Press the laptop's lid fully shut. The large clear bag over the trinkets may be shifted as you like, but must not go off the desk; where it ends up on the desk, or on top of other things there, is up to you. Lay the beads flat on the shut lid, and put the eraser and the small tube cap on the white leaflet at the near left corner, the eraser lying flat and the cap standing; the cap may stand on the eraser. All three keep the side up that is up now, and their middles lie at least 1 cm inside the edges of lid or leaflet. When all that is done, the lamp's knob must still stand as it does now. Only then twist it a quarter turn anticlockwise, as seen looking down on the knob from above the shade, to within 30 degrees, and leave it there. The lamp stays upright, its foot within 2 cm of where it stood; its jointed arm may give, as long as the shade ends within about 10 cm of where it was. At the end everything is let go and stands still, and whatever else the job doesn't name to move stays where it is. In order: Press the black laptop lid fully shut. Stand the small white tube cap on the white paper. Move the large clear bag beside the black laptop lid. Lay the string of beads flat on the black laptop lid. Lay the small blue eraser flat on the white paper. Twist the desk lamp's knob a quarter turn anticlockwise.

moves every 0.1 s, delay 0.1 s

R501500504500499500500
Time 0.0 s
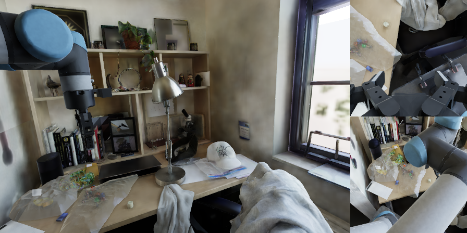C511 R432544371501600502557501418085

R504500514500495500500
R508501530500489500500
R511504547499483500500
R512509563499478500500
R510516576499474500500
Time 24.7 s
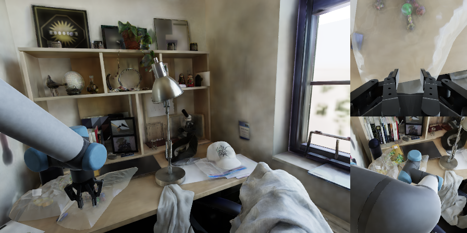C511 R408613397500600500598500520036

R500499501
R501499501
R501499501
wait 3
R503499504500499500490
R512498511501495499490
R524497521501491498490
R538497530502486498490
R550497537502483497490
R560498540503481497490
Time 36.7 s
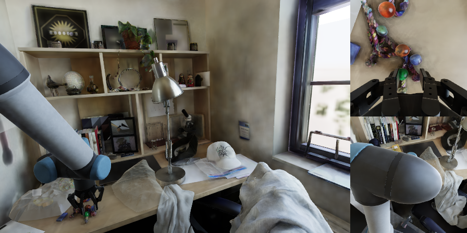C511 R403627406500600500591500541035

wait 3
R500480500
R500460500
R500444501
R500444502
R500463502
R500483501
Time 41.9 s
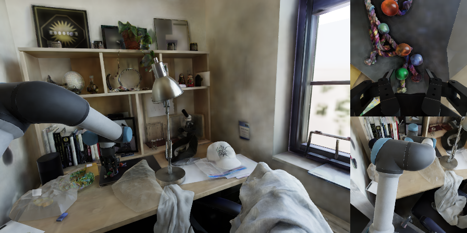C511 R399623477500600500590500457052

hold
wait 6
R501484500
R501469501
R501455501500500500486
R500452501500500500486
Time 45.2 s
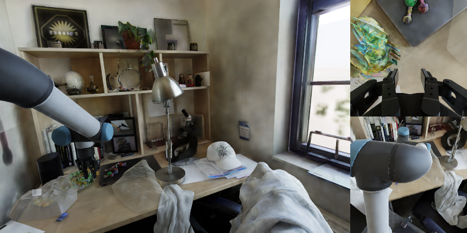C511 R384611442500600500596500473040

R478514421500490500500
R481514427500491500500
R485513437500493500500
R489510451500494500500
R494507469500496500500
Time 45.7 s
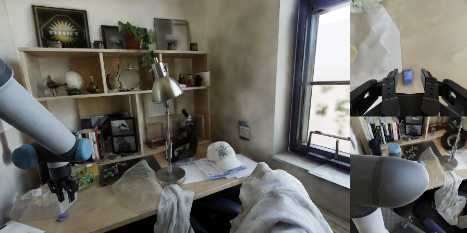C511 R376617410500600500599500487040

R497503486
R499502495
R499501498
R499502498
R499501499
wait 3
R499507497
R498512495
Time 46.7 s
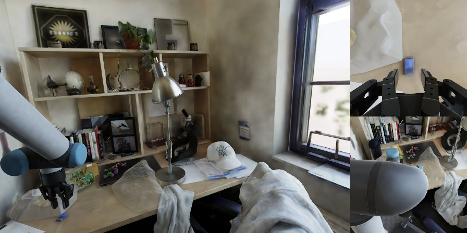C511 R375618404500600500599500490040

R498513494
R499513497
R500515498
R500515499
R500512499
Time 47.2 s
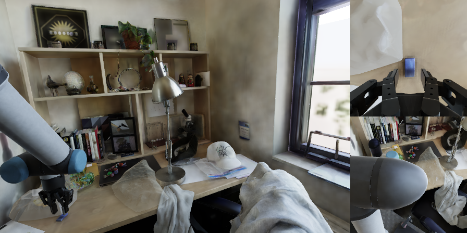C511 R374624403500600500599500490040

R500509500
R500508499
R500506499
R500505499
R500504499
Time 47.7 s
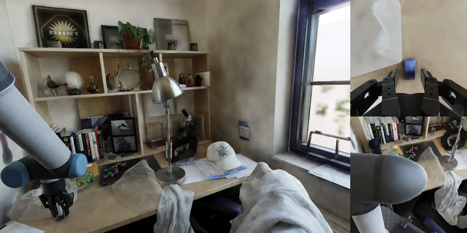C511 R374627403500600500599500490040

R500503499
R500502499499500500460
R500501500499500500460
R500501500499500500461
R500501500500500500475
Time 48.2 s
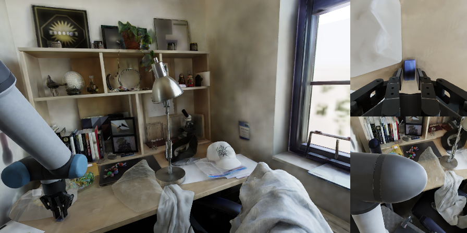C511 R374627402500600500599500490022

R500501500500500500481
R500501500500500500481
R500500500500500500481
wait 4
R500476500
R500452500
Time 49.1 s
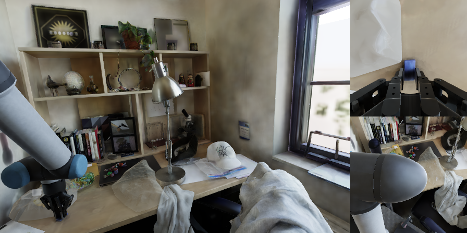C511 R374627402500600500599500490019

R500458501
R500481501
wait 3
R499499500500501500490
R497500500500503500490
R493500498500506500490
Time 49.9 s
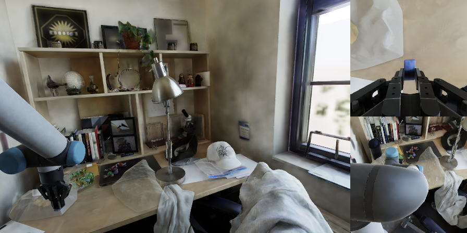C511 R374616402500600500599500489019

R489501497500510500490
R485502495500513500490
R482503494500516500490
R480504493500518500490
R478505491500520500490
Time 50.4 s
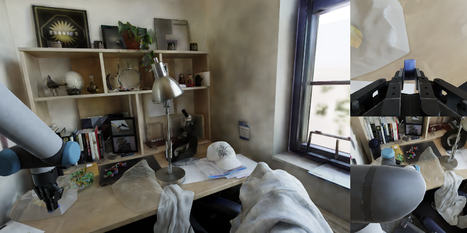C511 R368616400500600500596500471019

R476506490500521500490
R475506488500522500490
R475506488499522500490
R476506487499523500490
R477506487499522500490
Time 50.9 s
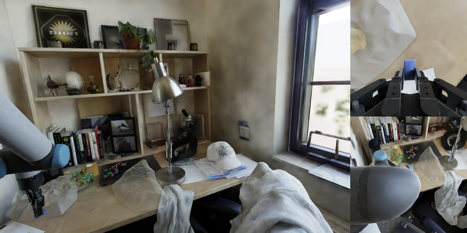C511 R357618396500600500580500440019

R477506487500522500490
R478506487500521500490
R480506487500520500490
R483505488500517500490
R485505489500515500490
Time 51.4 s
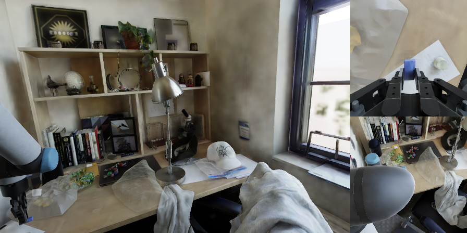C511 R347620390500600500556500417019

R488505491499512500490
R491504493499509500490
R495503495499505500490
R497502497
R500502498
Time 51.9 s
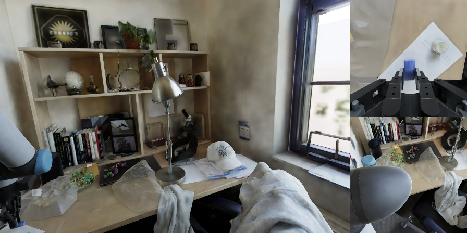C511 R343621387500600500543500410019

R500502499
hold
hold
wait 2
R500506500
R500511500
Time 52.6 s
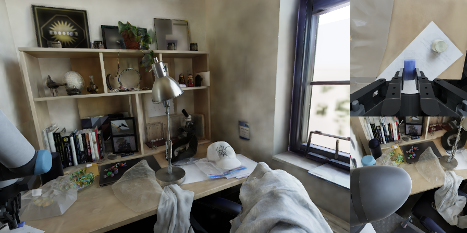C511 R343621387500600500543500410019

R500513500
R500511500
R500508499
R501507499
R501504499
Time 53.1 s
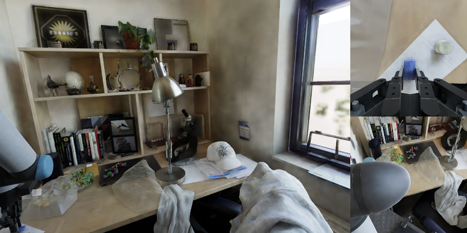C511 R343626387500600500543500410019

R500503500
R500501500500501500520
R500501500500501500520
R500500500501500500520
R500500500501500500514
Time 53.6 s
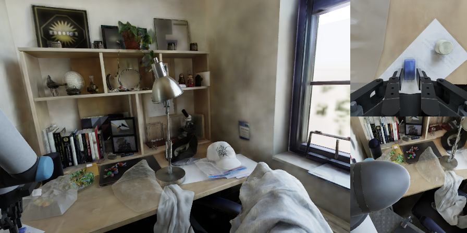C511 R343627387500600500542500409031

hold
hold
hold
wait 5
R500485500
R500470500
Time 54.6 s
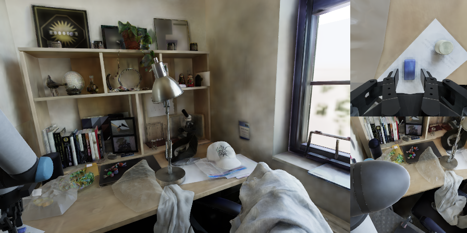C511 R343626387500600500542500409039

R500456500
R500453500
R500468501
R499486501
hold
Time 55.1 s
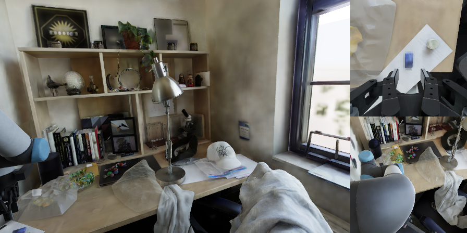C511 R343611387500600500542500409039

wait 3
R502497506
R507489519501500499500
R515476539503500499500
R525462559506500498500
R537448575508500497500
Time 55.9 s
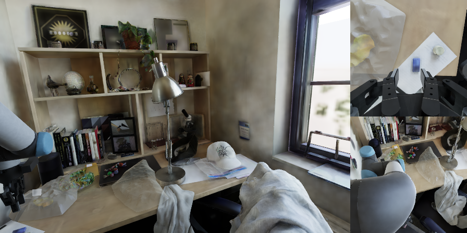C511 R346605396501600503542503409039

R551434584509500495500
R566421589509500494500
R581409587510501493500
R595399581510501491500
R565434548506501494500
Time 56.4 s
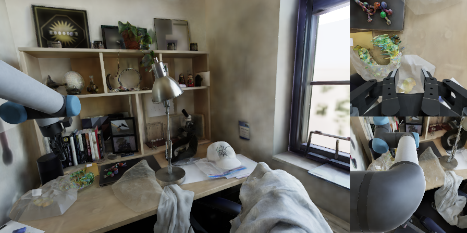C511 R373570434509598518543513410039

R571429540505501493500
R586414535506502491500
R577423530506502492500
R578425517504502491500
R588413508504503490500
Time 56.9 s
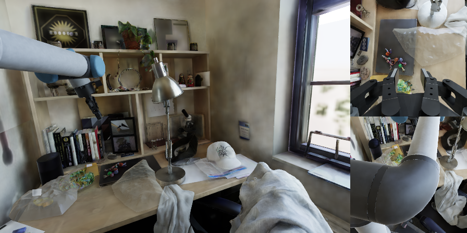C511 R407534452522594527542516411039

R577423507504503491500
R573427495503503491500
R577422485502503490500
R599397473502504486500
R585410466501504488500
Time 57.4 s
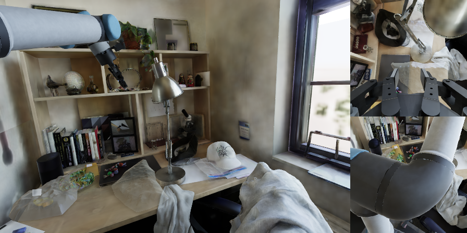C511 R444496451538587531541515410039

R569425463500504489500
R554440465500504492500
R539456471499503493500
R524473481499502496500
R511490492
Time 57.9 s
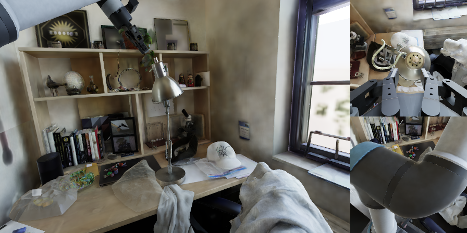C511 R471465436552580529538509408039

R504499498
R502501500
hold
hold
hold
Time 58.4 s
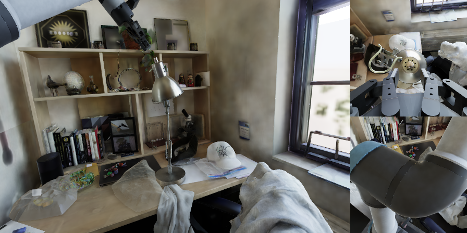C511 R473464435553580528537508408039

hold
R503505502
R506510503
R508512503
R507510502
R506508502
R505507502
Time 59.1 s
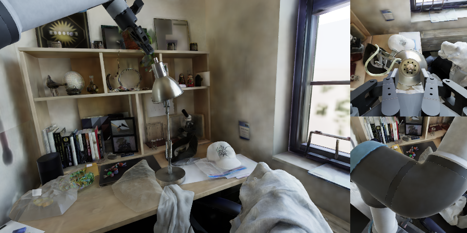C511 R476468436553580528537508407039

R504506501
R503506500
R503505500
R503504500502500500500
hold
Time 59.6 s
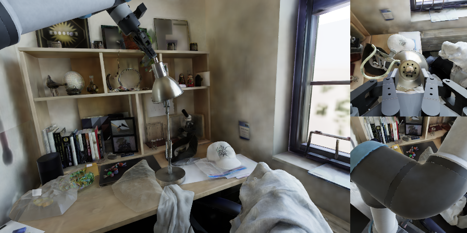C511 R478472437553580528537508407039

R501501500
R501501500
R502502501
R502503501
R501502501
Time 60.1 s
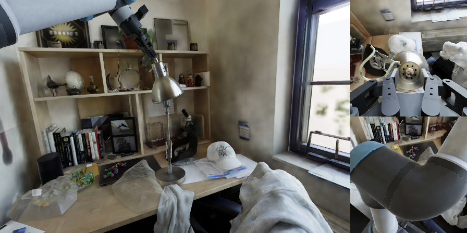C511 R479473438553580529537509408039

R501503500
R501502500
R501502500
hold
R500501500500500500461
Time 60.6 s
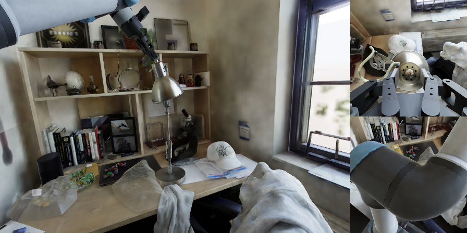C511 R480474438553580529537509408039

R500500500500500500461
R500500500500500500462
R500500500500500500476
R500500500500500500486
R500500500500500500486
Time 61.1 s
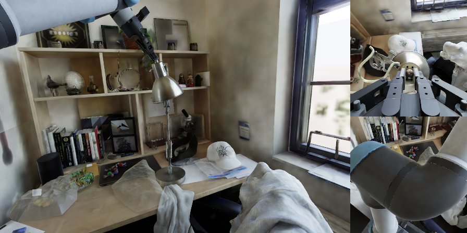C511 R480474438553580529537509408014

R500500500500500500486
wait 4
R500500500498492498490
R500500500496484497490
R500500499495478496490
R500500499495479496490
R499500499495479495490
R499500499494479495490
